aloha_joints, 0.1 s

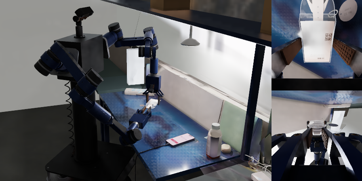R joints -38 59 -58 33 -70 -144, 423 -71 111, 5 99 13, -100 5 1, 23. L joints -12 86 -63 -106 80 20, 429 31 109, 0 0 -100, -100 6 0, 68. Camera 935 -1677 843, -32 88 -34, 94 34 0
[-0.214, 1.494, -1.105, -1.843, 1.390, 0.342, 0.90, -0.665, 1.037, -1.004, 0.567, -1.213, -2.516, 0.30]

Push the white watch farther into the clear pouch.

[-0.214, 1.494, -1.105, -1.843, 1.390, 0.342, 0.37, -0.659, 0.995, -1.048, 0.554, -1.187, -2.500, 0.32]
